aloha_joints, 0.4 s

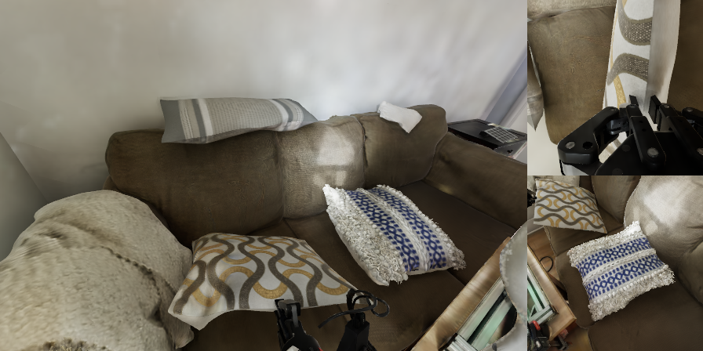R joints 80 52 -3 -104 -72 113 69, 313 497 414, 85 -27 -46, -41 23 -88, 19. Camera 148 672 937, 69 -45 -57, -51 -86 6
[1.399, 0.906, -0.044, -1.810, -1.259, 1.979, 1.198, 0.21]

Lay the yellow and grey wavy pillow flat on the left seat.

[1.467, 1.144, -0.017, -1.588, -1.179, 1.854, 1.225, 0.00]
